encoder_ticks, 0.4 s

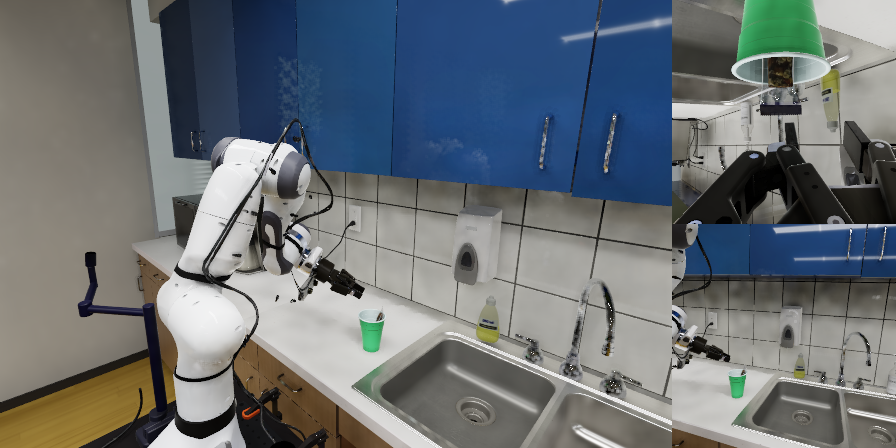R joints -3 22 36 -124 -82 103 139, 570 95 184, 48 -75 -47, 84 54 0, 40. Camera -239 -634 675, 67 70 -23, 72 -69 0
2011,2294,2457,635,1118,3217,3627,40

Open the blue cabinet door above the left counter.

1984,2174,2513,689,1312,3378,3346,40
